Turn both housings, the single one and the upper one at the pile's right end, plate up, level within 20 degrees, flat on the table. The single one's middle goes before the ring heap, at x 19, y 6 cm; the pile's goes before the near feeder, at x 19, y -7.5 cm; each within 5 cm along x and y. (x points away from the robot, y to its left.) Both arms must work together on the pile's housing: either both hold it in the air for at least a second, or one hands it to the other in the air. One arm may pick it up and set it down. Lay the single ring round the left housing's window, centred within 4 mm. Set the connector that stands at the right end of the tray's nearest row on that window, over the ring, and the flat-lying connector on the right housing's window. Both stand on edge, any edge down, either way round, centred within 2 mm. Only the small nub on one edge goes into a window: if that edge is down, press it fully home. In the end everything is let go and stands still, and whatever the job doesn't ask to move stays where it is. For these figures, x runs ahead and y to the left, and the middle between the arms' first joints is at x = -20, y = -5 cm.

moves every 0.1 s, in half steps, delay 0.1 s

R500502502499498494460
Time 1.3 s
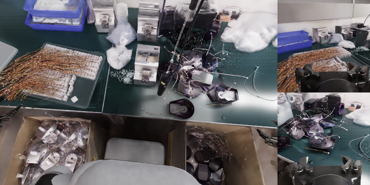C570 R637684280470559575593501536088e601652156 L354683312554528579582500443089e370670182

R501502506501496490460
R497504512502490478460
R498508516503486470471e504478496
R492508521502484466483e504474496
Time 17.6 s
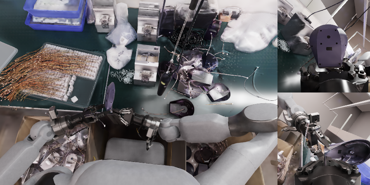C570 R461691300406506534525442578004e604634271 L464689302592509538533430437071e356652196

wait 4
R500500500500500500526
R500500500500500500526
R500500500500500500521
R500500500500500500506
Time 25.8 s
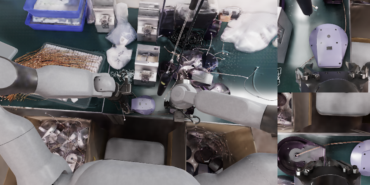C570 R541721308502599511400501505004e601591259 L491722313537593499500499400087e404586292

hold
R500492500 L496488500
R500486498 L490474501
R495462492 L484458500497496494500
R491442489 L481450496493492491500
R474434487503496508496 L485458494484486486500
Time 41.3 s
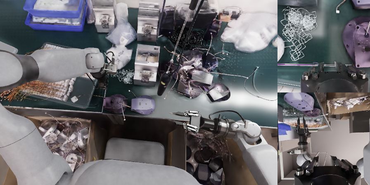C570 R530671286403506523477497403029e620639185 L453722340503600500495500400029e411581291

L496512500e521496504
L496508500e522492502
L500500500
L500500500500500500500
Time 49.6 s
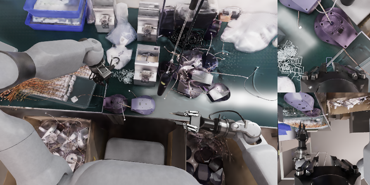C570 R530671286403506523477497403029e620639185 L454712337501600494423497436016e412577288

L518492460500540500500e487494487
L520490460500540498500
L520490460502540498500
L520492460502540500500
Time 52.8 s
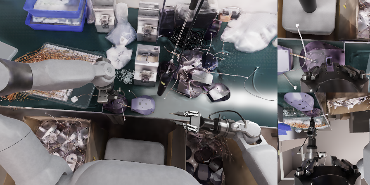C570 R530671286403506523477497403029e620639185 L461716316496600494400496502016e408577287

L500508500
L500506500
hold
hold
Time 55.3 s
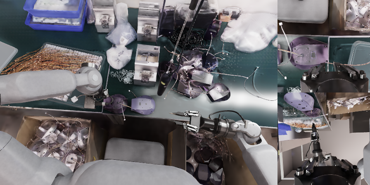C570 R530671286403506523477497403029e620639185 L448707319494599513400494505021e392574273

L428498504527502503500
L428498502526502501500
L428496502522504502500e415540425
L427498498518504500500e417550419
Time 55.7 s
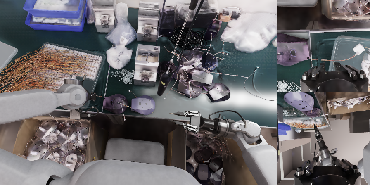C570 R530671286403506523477497403029e620639185 L433707321494594533401491507021e378578260

L429496498506504497500
L427496492496506496500
L422488503494506499500
L422490501490506497500
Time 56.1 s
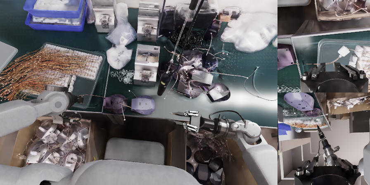C570 R530671286403506523477497403029e620639185 L420707319498594535401493513021e365585244

L420488503490506497500e493494440
L418488505490506497500
L444490506
L453492507496500500500e523462493
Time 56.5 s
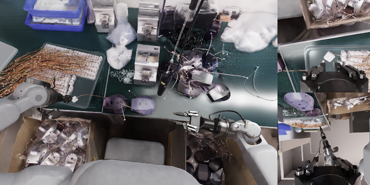C570 R530671286403506523477497403029e620639185 L407706318502596527402497520021e363585233

L456494499494506499500e532452498
L442494500494504503500
L460498500
L472502505498500500500e526470515
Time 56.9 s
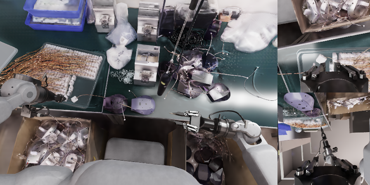C570 R530671286403506523477497403029e620639185 L399705318504597523403499524021e367580232

L476506505e535462526
L466508502496502504500
L474508501
L480506504498500500500e531472527
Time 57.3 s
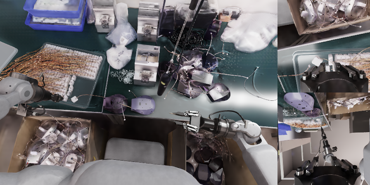C570 R530671286403506523477497403029e620639185 L396707318505598521403500525021e371575236

L488508503e542462536
L484512502
L490514501
L492508505e518488520
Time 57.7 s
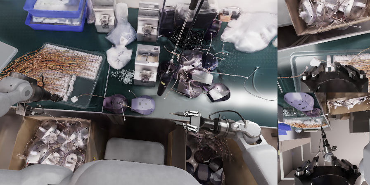C570 R530671286403506523477497403029e620639185 L394709318506598520403501526021e376571240

L495500507e520484516
L490498501
L494498503
L494498503
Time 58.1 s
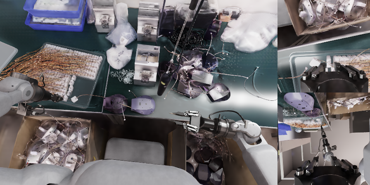C570 R530671286403506523477497403029e620639185 L394710319506598520403501526021e378570242

L494498503
L494498503
L496498502
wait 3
L503504506500502500500
L507510511500504500500
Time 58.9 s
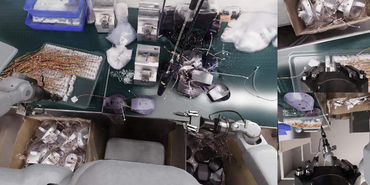C570 R530671286403506523477497403029e620639185 L394709319505598520403500525021e378570242

L509522513e517498540
L509526513500504500500e521496546
L507526507
L507518505
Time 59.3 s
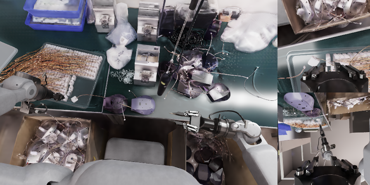C570 R530671286403506523477497403029e620639185 L395713322505598520404500528021e380570249

L504516504
L504516504e508502521
L504516502e511500523
L502516500
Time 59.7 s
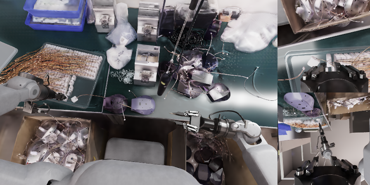C570 R530671286403506523477497403029e620639185 L395716323505598520404500528021e380571252

L502512500
L502508502
L502508502
L504506502
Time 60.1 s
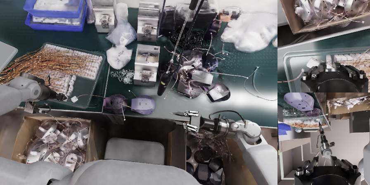C570 R530671286403506523477497403029e620639185 L395718323505598520404500528021e381571254

L504504500
hold
hold
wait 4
L500500500500502500489
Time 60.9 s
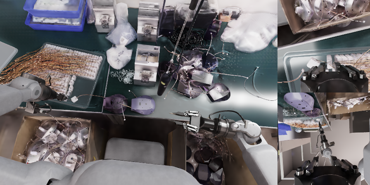C570 R530671286403506523477497403029e620639185 L396719323506598520404500528021e381572255

L500500500500502500489
L500500500500500500492
hold
hold
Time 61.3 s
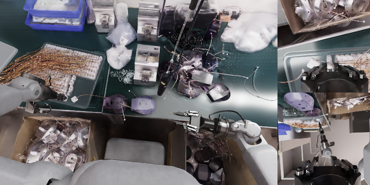C570 R530671286403506523477497403029e620639185 L396719323506598520404500528014e381571254

hold
L500492500500500500507
L500486500
L500462500
L502444498
L518436502502498502500
L536440498502494502500e554452478
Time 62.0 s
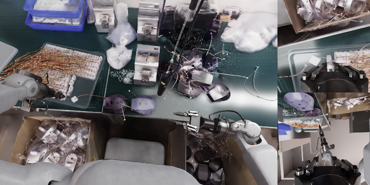C570 R530671286403506523477497403029e620639185 L396711323506598520404500528014e384567251

L558460494502494502500e558456494
L568478492502494504500
L565488489502494502500
L565490489502496504500
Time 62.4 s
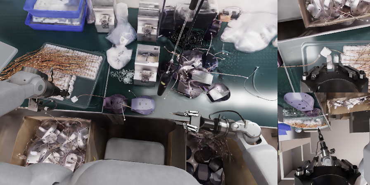C570 R530671286403506523477497403029e620639185 L407703322503597522402498522014e394560249

L569492488502494504500
L569492488500494502500
L569496486500494502500
L571498490500494502500
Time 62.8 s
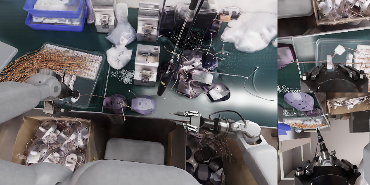C570 R530671286403506523477497403029e620639185 L420701321500597524401496515014e402556251

L569500486498496502500
L567502490498496502500e528498521
L571504490498496502500e523502526
L569504490498496500500
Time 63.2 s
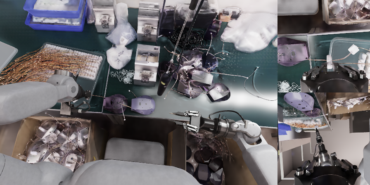C570 R530671286403506523477497403029e620639185 L434701320497597524401495510014e410554255

L569506490496496500500
L569506490496496500500
L568504494498498500500e508514533
L560510495498496500500e492522539
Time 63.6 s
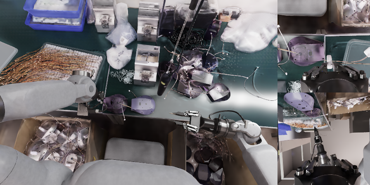C570 R530671286403506523477497403029e620639185 L448702318496598521400495506014e417555260

L558514494496496496500
L548512495
L532508498500498500500
L520514498e483524532
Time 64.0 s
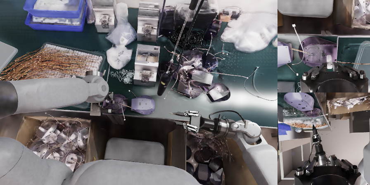C570 R530671286403506523477497403029e620639185 L458704317497598520400496503014e418558267

L512518499e470530538
L514520496
L510516497
L508514497
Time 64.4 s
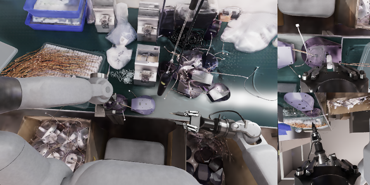C570 R530671286403506523477497403029e620639185 L461708316496598520400496502014e416562272

L506508499498500500500e486518518
L504510500e478520521
L504514502
L502510498
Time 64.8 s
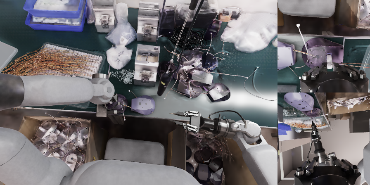C570 R530671286403506523477497403029e620639185 L461710316496598519400496502014e414564275

hold
hold
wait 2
L500502500502502500500
L500504500504504500500
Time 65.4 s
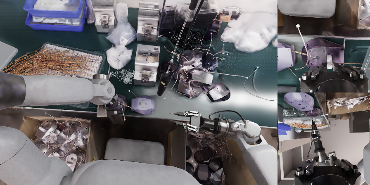C570 R530671286403506523477497403029e620639185 L462711316496598519400496502014e414565276

L497506494504504498500
L498506496e482508502
L496504496
L500504498
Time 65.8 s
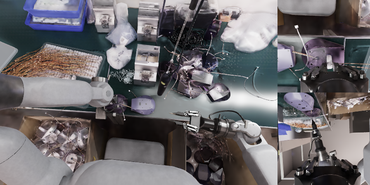C570 R530671286403506523477497403029e620639185 L461711316498598521400497504014e413566277

hold
L500504500
hold
L500504500
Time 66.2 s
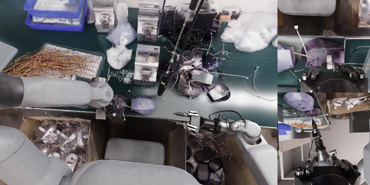C570 R530671286403506523477497403029e620639185 L461712316498598521400497504014e412566277

hold
hold
hold
hold
L500502500500502500514
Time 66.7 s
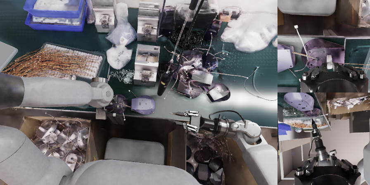C570 R530671286403506523477497403029e620639185 L461712316498598522400497504014e412566277

L500502498500502500511
L500500498500500500507
hold
hold
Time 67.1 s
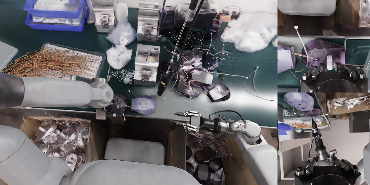C570 R530671286403506523477497403029e620639185 L462712316498598522400497505024e412566277

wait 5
L500492500
L500484500
L498466502
L496454502502502500500
L483460508508512495515
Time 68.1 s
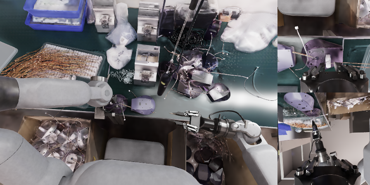C570 R530671286403506523477497403029e620639185 L461708316498598521400497505024e410565273

L469472508511518493515e422504452
L446492506513522491511
L440506507515528488500
L432514504513528489500
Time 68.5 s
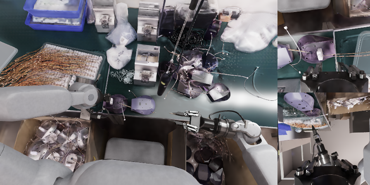C570 R530671286403506523477497403029e620639185 L454703319507595531402501521038e394566263

L432514504515528488500
L430512506515528488500e385572410
L430514504513526489500e399572405
L430512506513524489500
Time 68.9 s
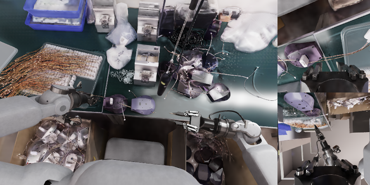C570 R530671286403506523477497403029e620639185 L442705320521591537409503542038e374576249

L426510504513522491500
L424508500513520492500
L423510494511518495500
L421512493509518495500
